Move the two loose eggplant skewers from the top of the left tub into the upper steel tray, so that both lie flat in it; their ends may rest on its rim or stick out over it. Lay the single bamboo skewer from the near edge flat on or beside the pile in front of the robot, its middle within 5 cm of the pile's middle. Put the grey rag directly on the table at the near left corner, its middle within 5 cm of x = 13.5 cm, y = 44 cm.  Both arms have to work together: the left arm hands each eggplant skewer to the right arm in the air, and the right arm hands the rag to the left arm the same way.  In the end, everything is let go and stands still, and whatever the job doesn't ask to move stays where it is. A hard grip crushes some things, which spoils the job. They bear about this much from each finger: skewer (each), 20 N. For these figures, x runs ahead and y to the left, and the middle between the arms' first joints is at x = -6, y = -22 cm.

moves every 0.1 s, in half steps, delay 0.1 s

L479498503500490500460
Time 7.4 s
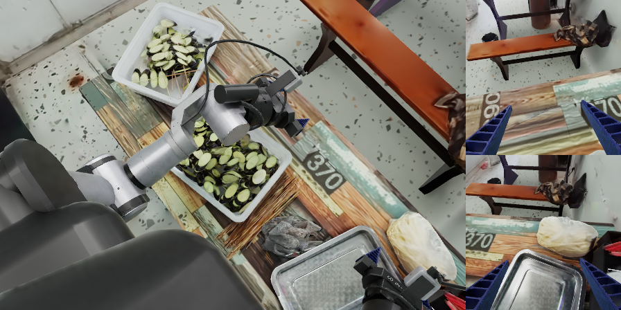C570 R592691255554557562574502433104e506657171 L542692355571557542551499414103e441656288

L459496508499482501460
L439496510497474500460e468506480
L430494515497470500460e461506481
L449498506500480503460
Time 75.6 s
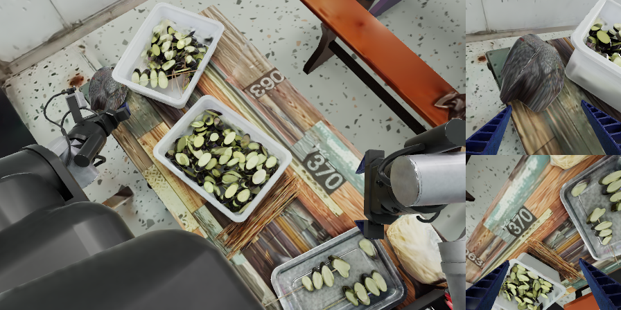C570 R566674289504599514491515401102e567602215 L406723369501556583593469519103e394644257

L510430478
L513422472
L512412468
L513408464
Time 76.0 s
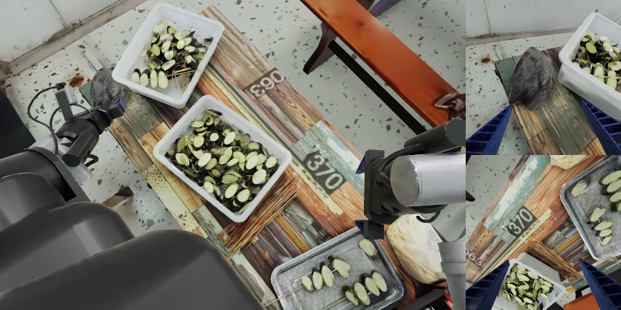C570 R566674289504599514491515401102e567602215 L407709364501556583593470520103e387636252

L513418467
L513434472
L509464486
L504488496e491488502
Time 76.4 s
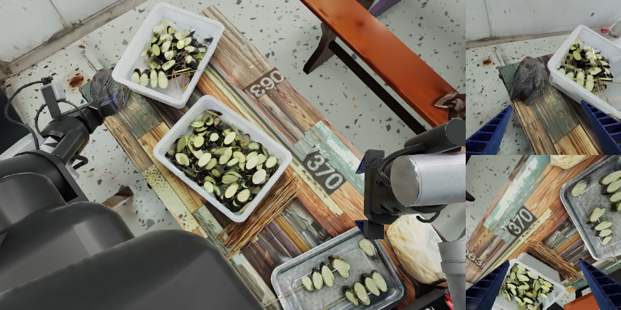C570 R566674289504599514491515401102e567602215 L409695358501556583593469519103e382627246

hold
hold
hold
hold
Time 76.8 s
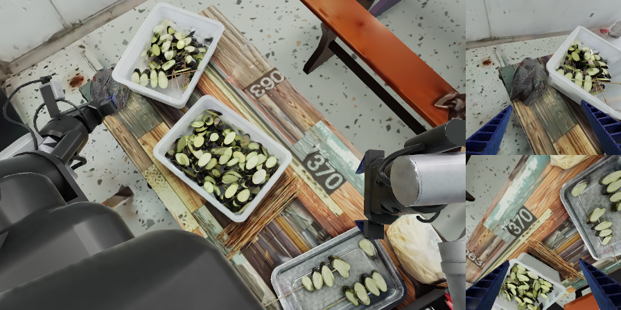C570 R566674289504599514491515401102e567602215 L409694358501555583593469519103e381626246

hold
hold
hold
hold
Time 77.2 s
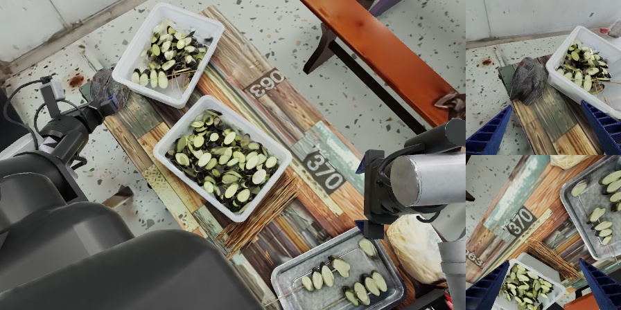C570 R566674289504599514491515401102e567602215 L409694358501556583593469519103e381626246

hold
hold
hold
hold
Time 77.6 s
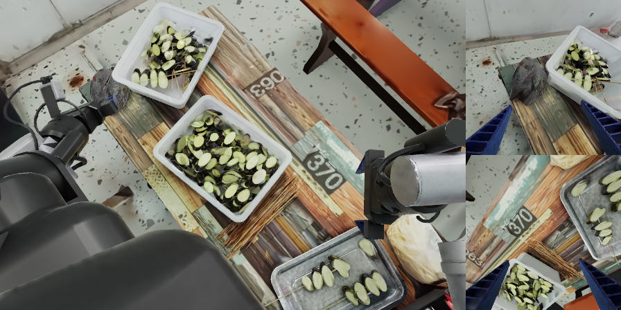C570 R566674289504599514491515401102e567602215 L409694358501556583593469519103e381626246

hold
hold
hold
hold
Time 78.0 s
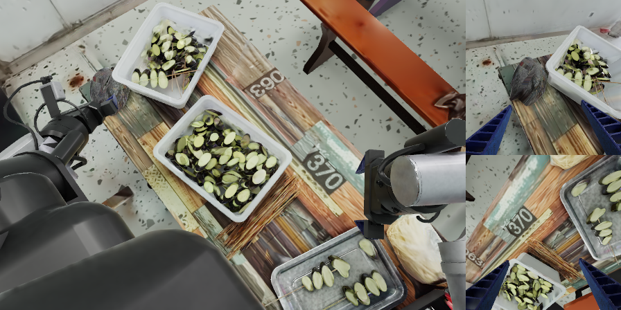C570 R566674289504599514491515401102e567602215 L409694358501556583593469519103e381626246

done
